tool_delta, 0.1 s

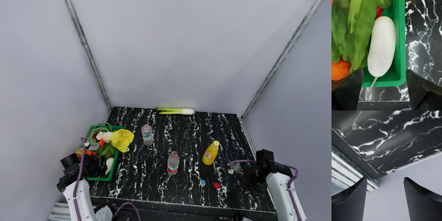R 460 745 195, 8 99 8, 49 -11 86, 52. L -339 731 288, 6 72 69, 100 -2 -7, 59. Camera 868, 1 72 70, 100 -1 0

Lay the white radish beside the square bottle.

R500502496499500502501 L504499493501500499499
